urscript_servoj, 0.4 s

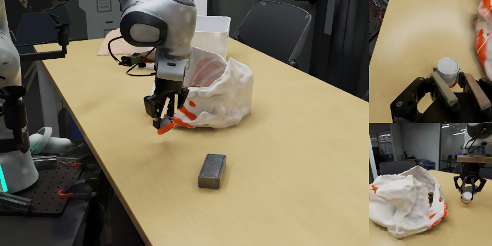R joints 27 -5 -14 -149 12 138 49, 385 126 60, -15 15 -98, 71 70 0, 42. Camera 471 -1087 591, -2 92 -40, 100 2 0
servoj([0.4746, -0.0828, -0.2428, -2.6007, 0.2140, 2.4061, 0.8582])
rq_move(135)

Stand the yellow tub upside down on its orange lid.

servoj([0.4005, 0.1711, -0.3174, -2.3341, 0.5342, 2.0267, 0.5027])
rq_move(248)
